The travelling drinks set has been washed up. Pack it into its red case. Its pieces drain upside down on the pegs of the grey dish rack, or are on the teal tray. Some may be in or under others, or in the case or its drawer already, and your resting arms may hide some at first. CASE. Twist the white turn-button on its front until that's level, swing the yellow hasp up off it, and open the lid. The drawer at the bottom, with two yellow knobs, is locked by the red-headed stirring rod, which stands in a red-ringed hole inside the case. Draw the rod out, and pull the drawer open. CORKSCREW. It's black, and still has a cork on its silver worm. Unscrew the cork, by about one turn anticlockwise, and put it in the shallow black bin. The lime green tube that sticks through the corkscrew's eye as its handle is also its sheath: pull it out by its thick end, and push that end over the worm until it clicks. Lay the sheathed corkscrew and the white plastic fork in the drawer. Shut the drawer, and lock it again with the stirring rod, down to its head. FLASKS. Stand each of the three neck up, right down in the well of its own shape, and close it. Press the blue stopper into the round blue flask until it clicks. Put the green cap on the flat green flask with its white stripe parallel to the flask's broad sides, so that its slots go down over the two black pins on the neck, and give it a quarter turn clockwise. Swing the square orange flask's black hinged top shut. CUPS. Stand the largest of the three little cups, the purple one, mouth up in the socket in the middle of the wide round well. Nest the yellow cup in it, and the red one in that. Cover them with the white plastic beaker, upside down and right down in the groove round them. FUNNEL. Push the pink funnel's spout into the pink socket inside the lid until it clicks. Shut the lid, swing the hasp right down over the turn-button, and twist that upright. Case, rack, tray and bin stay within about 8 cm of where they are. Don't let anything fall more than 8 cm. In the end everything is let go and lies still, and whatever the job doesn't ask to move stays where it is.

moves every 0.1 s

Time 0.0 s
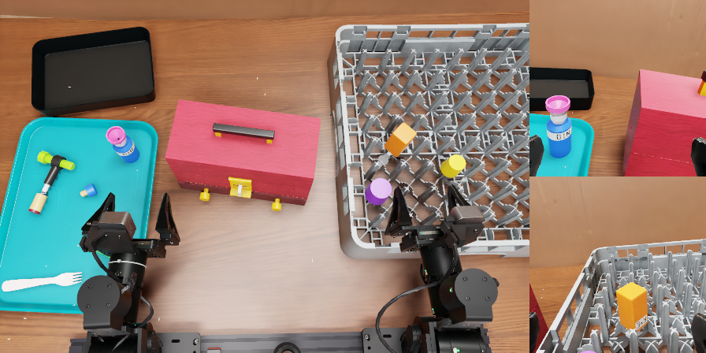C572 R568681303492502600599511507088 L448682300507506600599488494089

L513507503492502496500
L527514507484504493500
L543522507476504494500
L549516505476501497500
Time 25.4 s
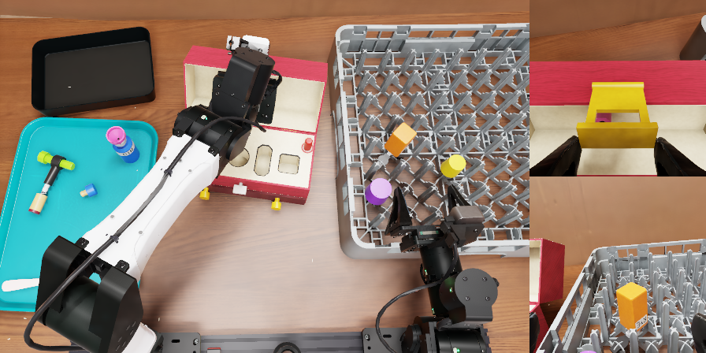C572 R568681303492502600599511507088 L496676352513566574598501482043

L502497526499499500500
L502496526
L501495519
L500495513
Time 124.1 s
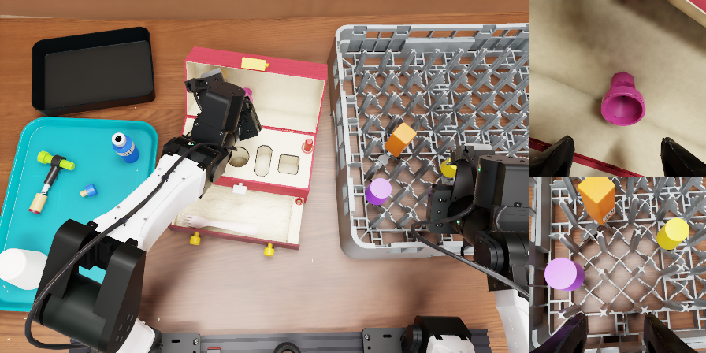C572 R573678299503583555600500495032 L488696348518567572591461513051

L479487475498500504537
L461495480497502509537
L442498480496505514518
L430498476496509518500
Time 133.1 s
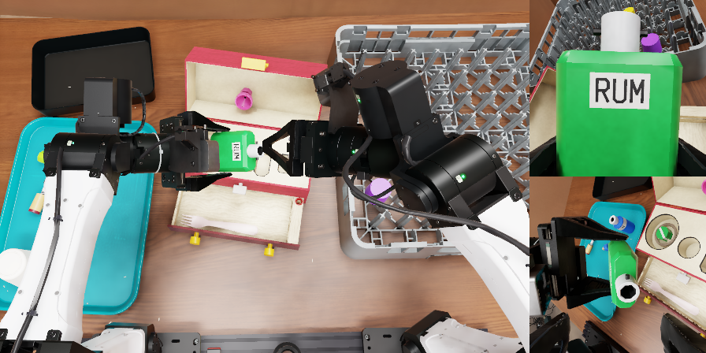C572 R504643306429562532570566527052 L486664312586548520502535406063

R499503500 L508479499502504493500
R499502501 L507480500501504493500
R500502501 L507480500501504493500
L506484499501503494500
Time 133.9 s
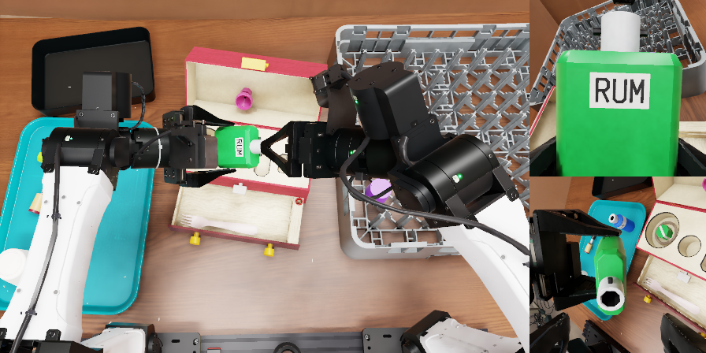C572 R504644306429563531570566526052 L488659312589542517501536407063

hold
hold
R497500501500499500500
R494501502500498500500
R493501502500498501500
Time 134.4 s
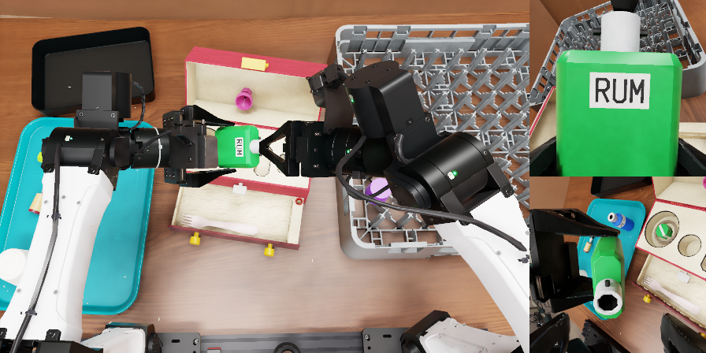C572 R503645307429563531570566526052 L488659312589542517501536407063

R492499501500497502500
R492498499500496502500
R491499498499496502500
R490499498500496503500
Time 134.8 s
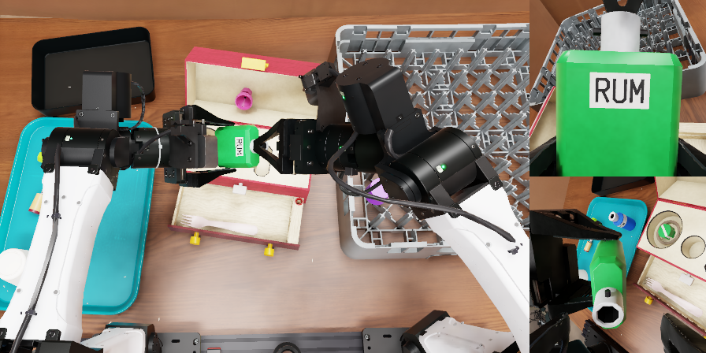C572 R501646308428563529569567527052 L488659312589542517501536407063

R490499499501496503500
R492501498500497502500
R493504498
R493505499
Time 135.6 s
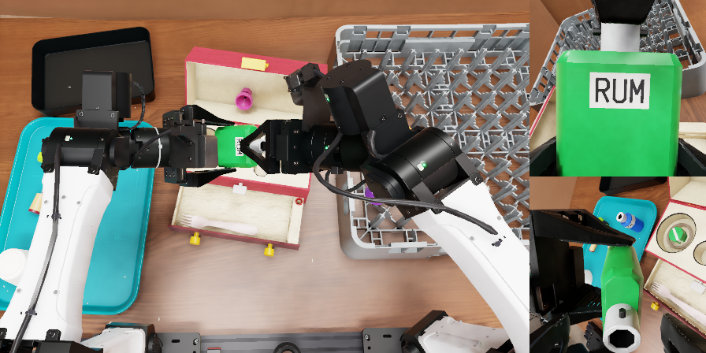C572 R497648308426561528567568530052 L488659312589542517501536407063

R495506503
R495507503
R495506502
R495506502
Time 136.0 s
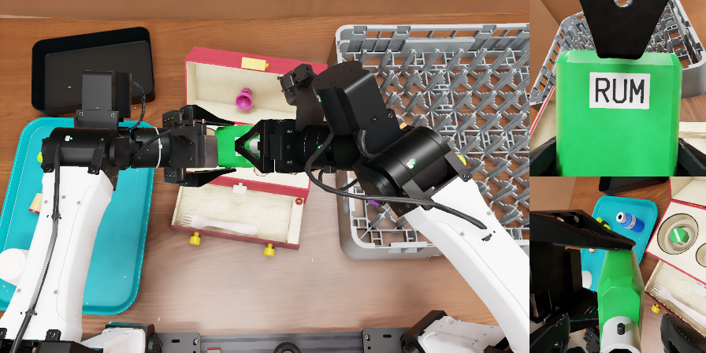C572 R495650309426561528567568530052 L488659312589542517501536407063

R495506502
R495506502
R497504502
R499502501
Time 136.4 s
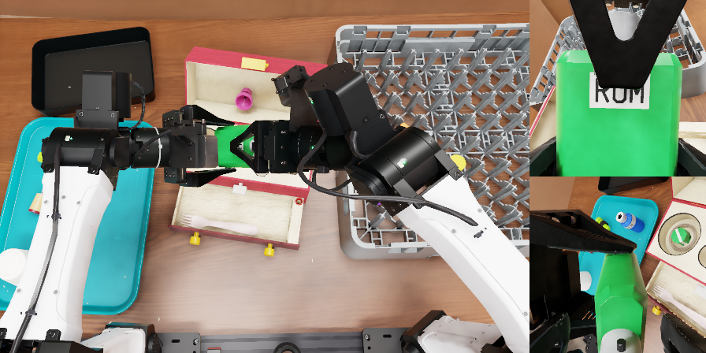C572 R493651310426561528567568529052 L488659312589542517501536407063

hold
hold
R500500500500501499470
R500500500500501499470
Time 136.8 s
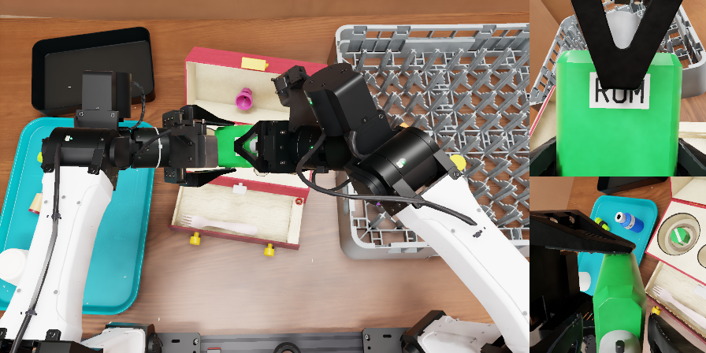C572 R493652310427562528568567529031 L488659312589542517501536407063

R500500501500501500485
R499498500500500500495
R499498499500500500495
R499498499500500500495
R499498499500500501505
R499498499
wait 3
L500500499499500500524
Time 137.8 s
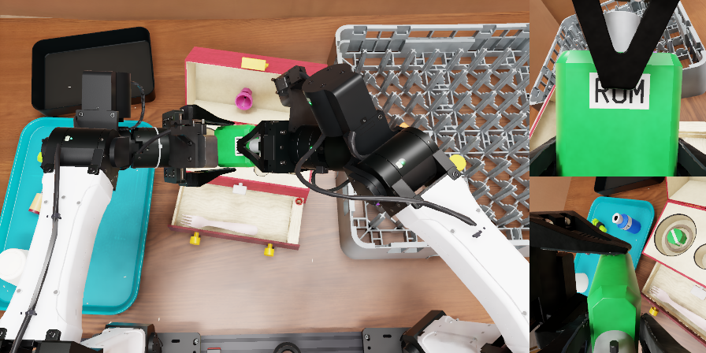C572 R493652310427562529568567528027 L488659312589542517501536407067

L500500499500501500524
L500500500500500500514
R502499502
R502499502
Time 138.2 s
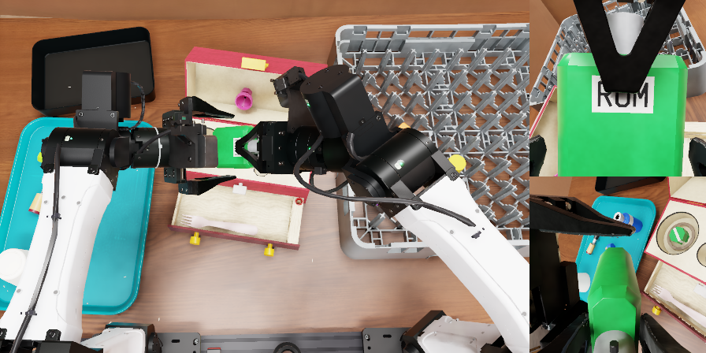C572 R493652310427562529568568528027 L488659312589542517501536407085

R502499502
R502499501
hold
R514480496504498501500 L487495499
R527460491507498503500 L473490497500499500500
R527477506499505496500 L467499513498494507500
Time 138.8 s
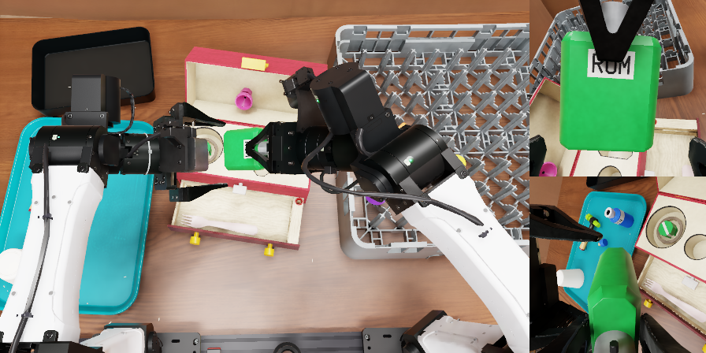C572 R498651309429565528571566526027 L484658309589543516503530405085

R518494522493511490500 L468512532497491514500
R504528533487515482500 L462533542488485522500
R497558540482518474500 L450547547481480528500
R500569539483521470500 L439552546477476532500
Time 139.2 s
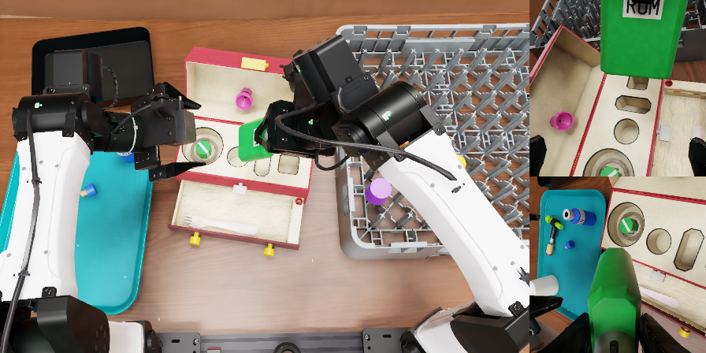C572 R500662317448583522585552506027 L473665321576561521510521403085

R503564535488521469500 L433554543476475534500
R505550528494517475500 L427553537476475536480
R507541523498514480500 L422551532477474536480
R508535513500510487500 L417549526478474537490
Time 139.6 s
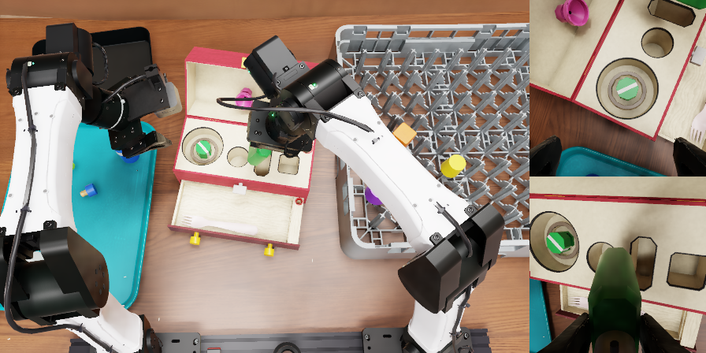C572 R500682325474595517595528489027 L454680332548586517528504404066

R507534505500507491500 L413547520478474538500
R506525500500504494500 L422543515480479536500
R506516496499503495500 L431539511483483533500
R503505499500502497500 L452537507489489523500
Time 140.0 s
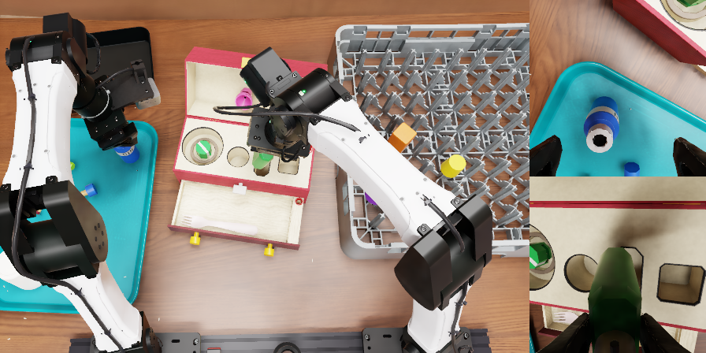C572 R502689326478596517596524485027 L435693336517598505545497411066

R502502499501502497500 L469535504493493515500
R502502499500501497500 L481525502496495509500
R502502499500501497500 L487521497495496505500
R502502499 L489517497495497504500
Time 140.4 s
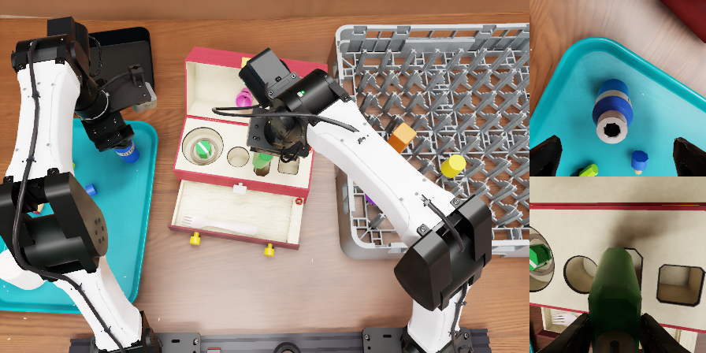C572 R502689326480596518596523485027 L431697337509599504548499412066

R502501499 L490515498496497503500
L491514499496498503500
L491514499496498503500
L492512499497498503500
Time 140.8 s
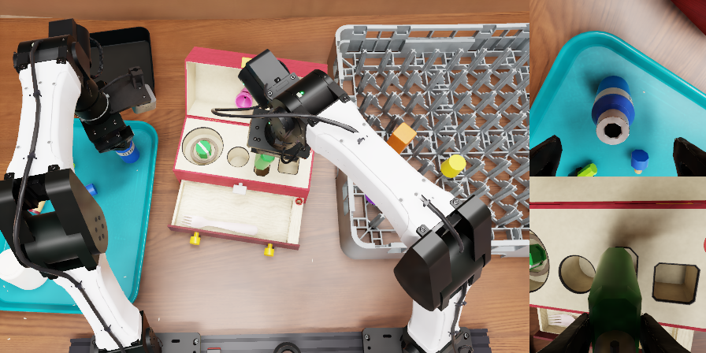C572 R502689325481597518596522484027 L430699337507600502549498413066

L495507499498498502500
L497503499
R499499501
R499498501
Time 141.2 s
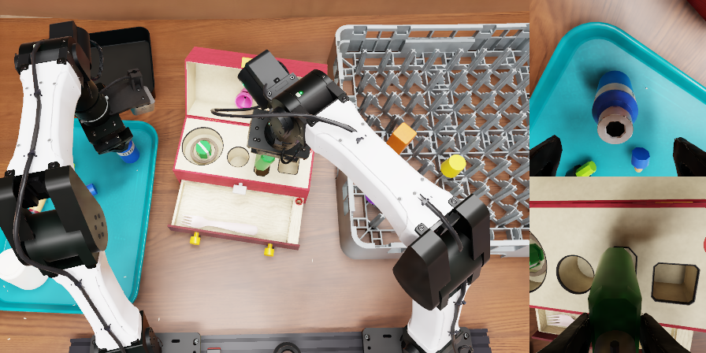C572 R502689325482597517596521484027 L429700337506600501550498413066

R499498501
R499498501
R499498501
R499498501
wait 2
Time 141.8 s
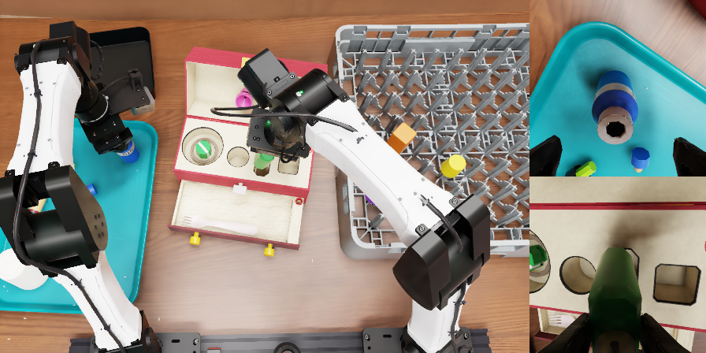C572 R502689326481597518596522484027 L429700337506600501550498414066

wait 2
R500503498500501501500 L500502501
R500506497 L499505501501501500500
R501508496 L498506501
R503510494 L498508499
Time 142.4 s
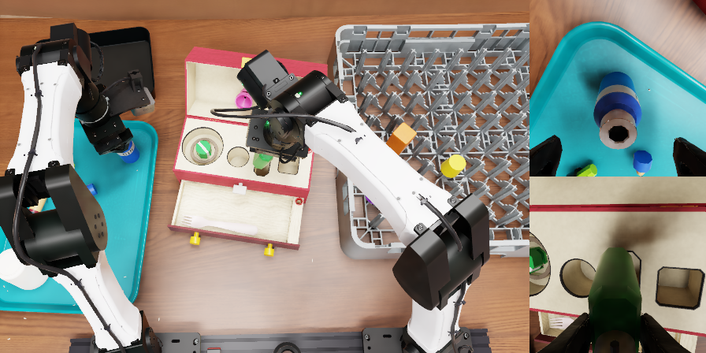C572 R502690326481596518596522484027 L429702337506600501550498414066

R503509494 L498508499
R502507495 L499508499501502500500
R503504494 L499507499
R504502492 L500507499
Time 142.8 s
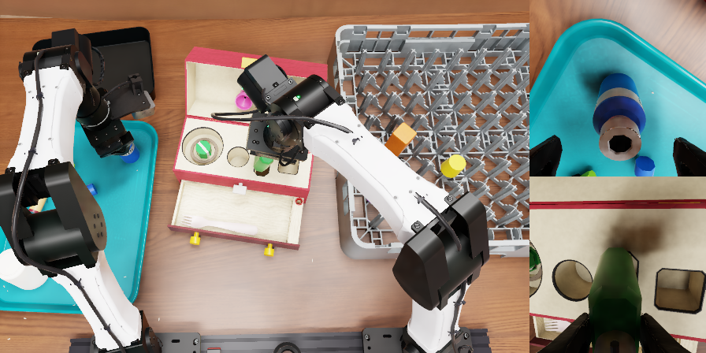C572 R502693326481597518596522484027 L428705337506600502551499414066

R505501492 L500505500
R503502494499500499500 L500505500
R501504495497500497500 L501505500
R499506497496500495500 L501506499
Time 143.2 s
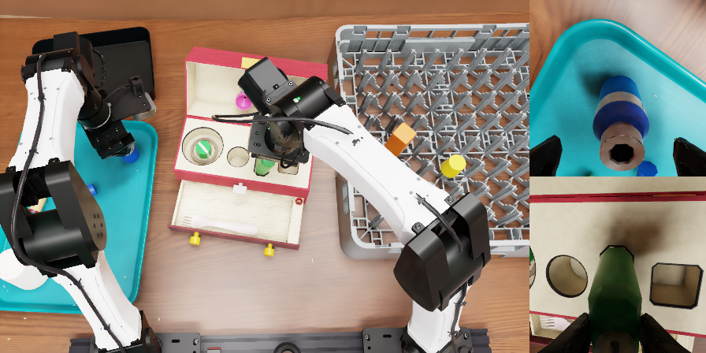C572 R502693324483597515597520484027 L428707337506600502551499414066

R496505501498500496500 L501505499
R496505504497501494500 L501506499
R496504503496501492500 L501507500
R495504504497501492500 L501508499
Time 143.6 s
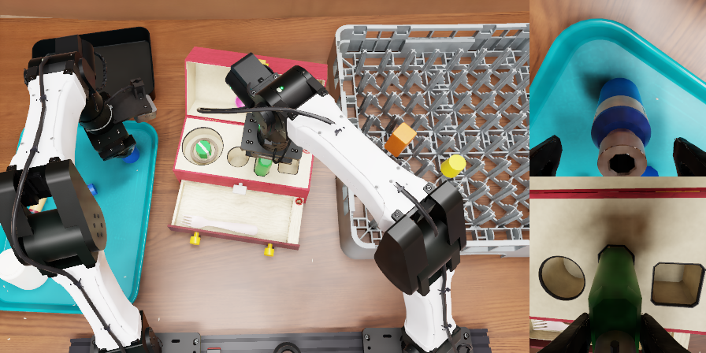C572 R501695325490599510598511483027 L428709337506600503551499414066

R495506504497501492500 L501508499
R495506504497501492500 L501509499
R495506505497501494500 L501508499
R496507504499500496500 L501509499
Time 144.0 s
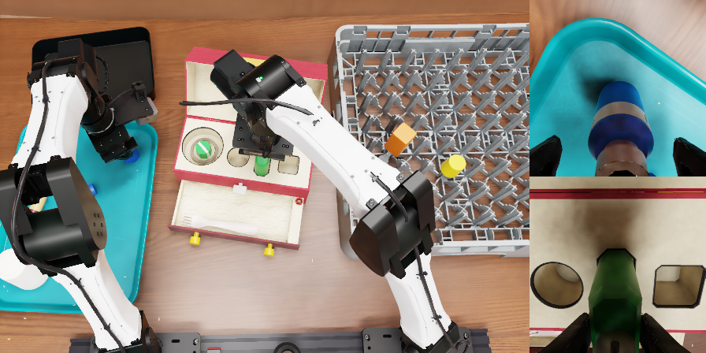C572 R500697326499600505598502483027 L428711337506600503551499414066

R497508504 L501509499
R497507503 L501509499
R498508502500500499500 L501506499
R499511502 L501503499
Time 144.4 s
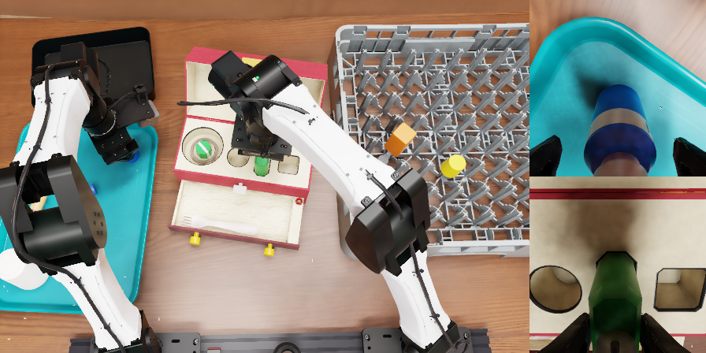C572 R500698326500600504598500483027 L428713337506600502551499414066

R499513501
R500513500500500498500
R501516499
R501514500
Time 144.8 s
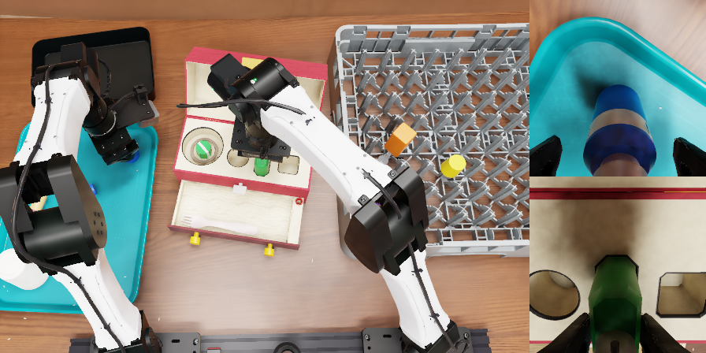C572 R500700326501600504598500483027 L428714337506600502550499414066

R501515500
R501514499
R501515499
R501515499
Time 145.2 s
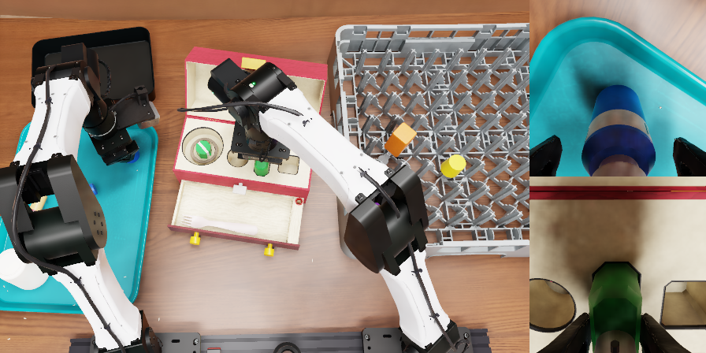C572 R500703326502600504598499483027 L428714337506600502549499413066

R501514499
R501513499
R501507499501500500500
R500503500502500501500
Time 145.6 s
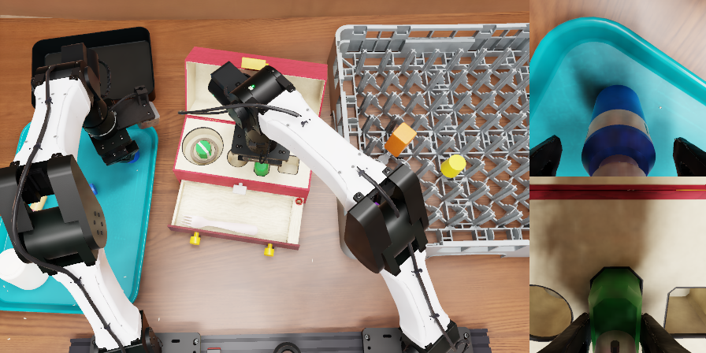C572 R500705326502600504598499483027 L428714337506600502549499413066

R500503500
R500503500
R500503500
R500503499
R500503500
R500503500
R500503500
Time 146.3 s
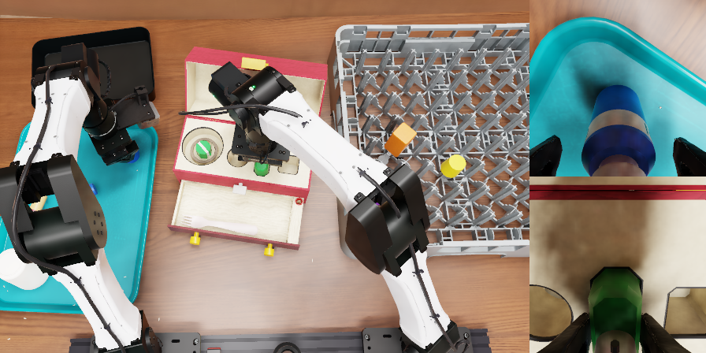C572 R500705326501600504598499483027 L428714337506600502549499413066

R500503500
R500503499 L500500500500499500469
R500503499 L500500500500499500469
R500503500 L500500500500499500485
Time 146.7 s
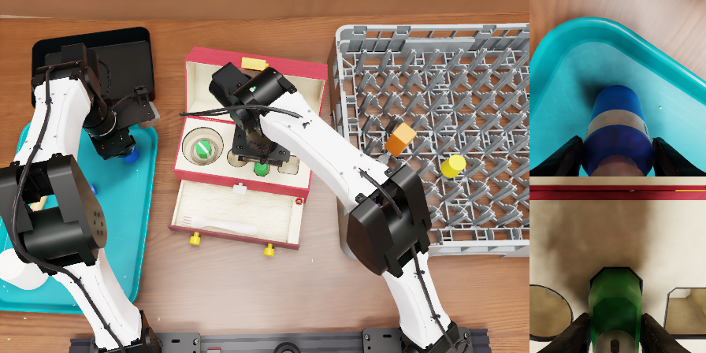C572 R500705326501600505598500483027 L428714337506600502549499413040

R500503499 L500500500500499500495
R500503499 L500500500500499500495
R500503499 L500500500500499500495
R500503499 L500500500500499500505
R500503499
R500503500
R500503499
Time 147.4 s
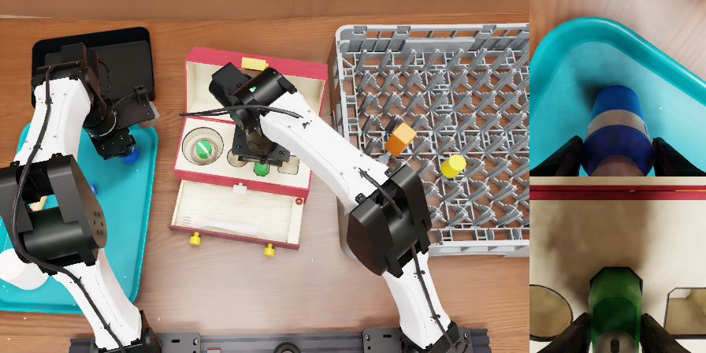C572 R500705326501600505599500483027 L428714337506600502550499413040

R500503499
R500503499
R500503499
R500503499
R500503499500500500514 L499486503501500500500
R500503500500500501513 L499471507502500500500
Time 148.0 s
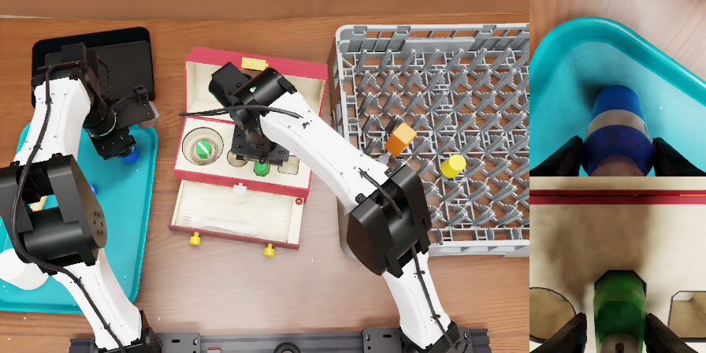C572 R499705327500600506599501483036 L428713336506600501550498413040

R501503498500500500507 L499450508504501501500
R504502496 L498433512507501501500
R501481498500500500500 L517432512510495501500
R499462500501500501500 L537433514513490502500
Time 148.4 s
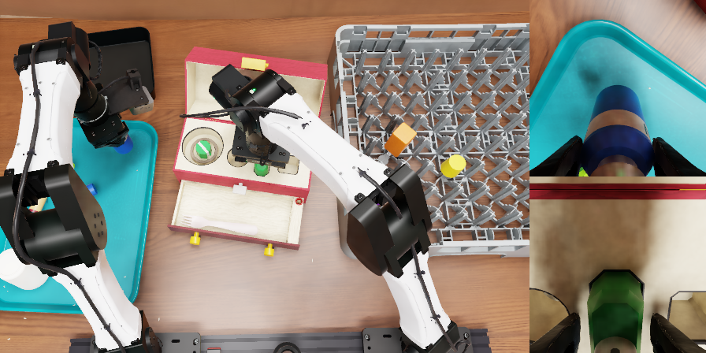C572 R500704325502600504599499483039 L430700338505600502552499415040

R496456503502500502500 L558443507514483500500
R493465507502500502500 L570448503515479498500
R513475511503505501523 L568447495517476495500
R530481520505509501523 L563446492518474492500
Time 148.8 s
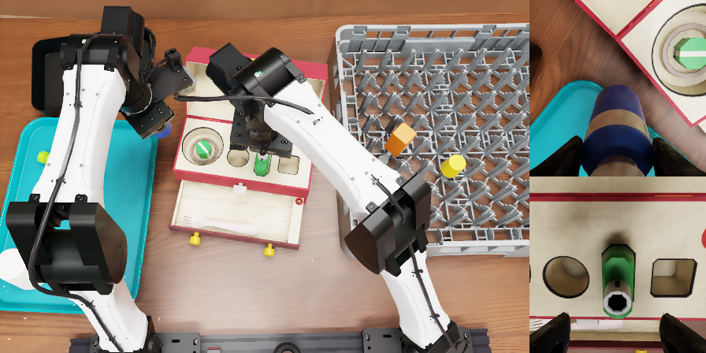C572 R501692326500600507598501482056 L453686338506598516564509423040

R552479526508515500511 L560447486517473489500
R569469532513519500500 L560448482516472486500
R579471529513521498500 L561476476507472486500
R581481524511521496500 L562503474499472486500
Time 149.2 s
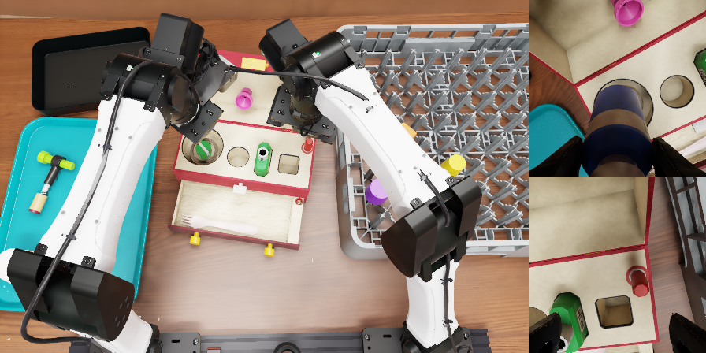C572 R521686335502599516593504464062 L476675332512594531580509440040

R582497517508521493500 L546524477493475490500
R583506511505521491500 L531530481493479493500
R584505503505522491500 L514527491497485496500
R585501499506522491500 L504526496499489499500
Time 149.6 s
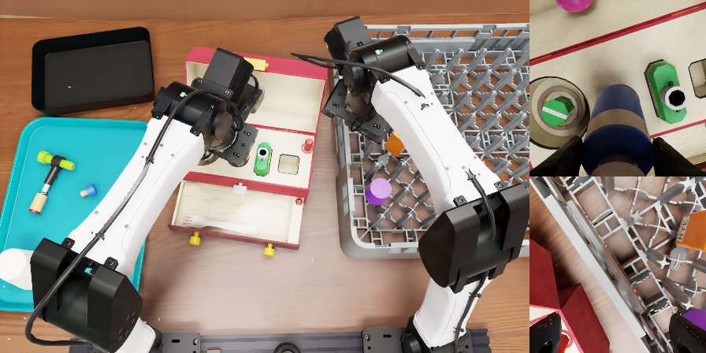C572 R547690337513597518583500444062 L487687326513596525589499455040

R578497495507520492500 L499513499500494500500
R571497493507518493500 L499501500501497500500
R545507495505511494500 L500494503
R525516498503506496500 L500494503
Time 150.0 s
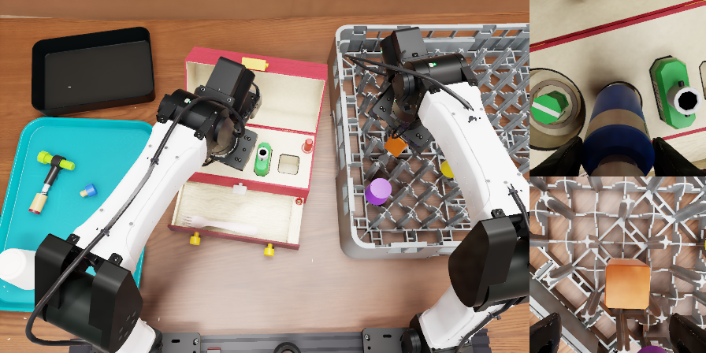C572 R566692336522595522572499430062 L487690325512596524591499459040

R511513499502502497500 L500494503
R507505498 L500494503
R506496500 L500494502
R506494501 L500494502
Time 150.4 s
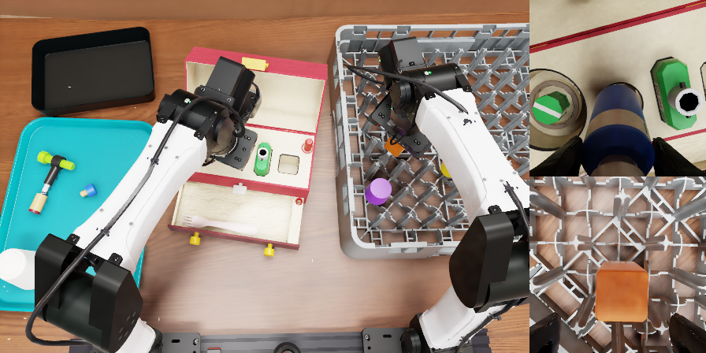C572 R567696335523595521572498430062 L487690325512596525591499459040

R506493501 L500494502
R505494501 L501495502
R503496501 L501495501
R503499500 L501495501
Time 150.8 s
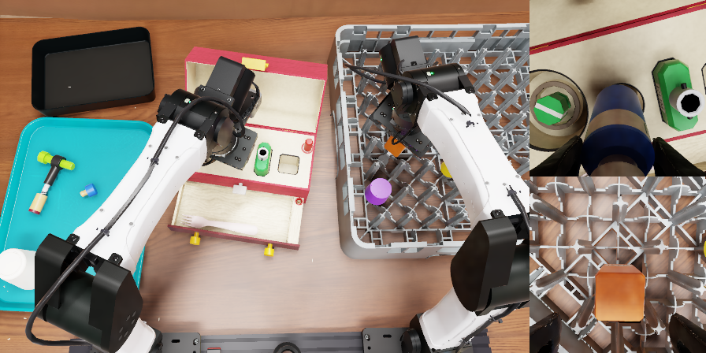C572 R567694335524594523571499430062 L486690325512596525591500459040

R502500500 L501495501
L501496501
L501496501
L501497501
